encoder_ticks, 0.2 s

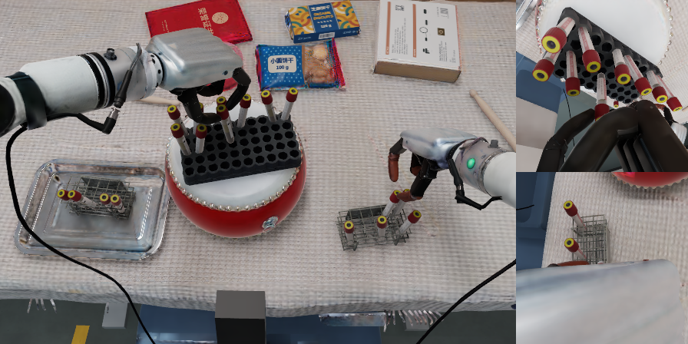R joints 48 -56 5 -121 -22 45 -38, 338 -225 98, -23 48 -85, 97 13 -19, 29, tips -14 94 122, -30 119 150, -27 73 82, -42 76 72, -57 80 60. L joints -69 -50 -15 -122 39 33 38, 374 48 235, -22 -36 -91, 73 -68 9, 15, tips 7 100 117, 28 116 144, 27 80 87, 42 86 73, 58 86 61. Camera -12 -17 722, 51 3 -86, 2 -100 -2
2597,1411,2107,669,1802,2557,1616,29,-14,94,122,-30,119,150,-27,73,82,-42,76,72,-57,80,60,1268,1479,1877,665,2490,2425,2480,15,7,100,117,28,116,144,27,80,87,42,86,73,58,86,61

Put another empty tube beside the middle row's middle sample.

2598,1412,2106,671,1807,2554,1617,35,-14,94,122,-30,119,150,-27,73,82,-42,76,72,-57,80,60,1261,1474,1879,674,2485,2422,2481,0,7,100,117,28,116,144,27,80,87,42,86,73,58,86,61
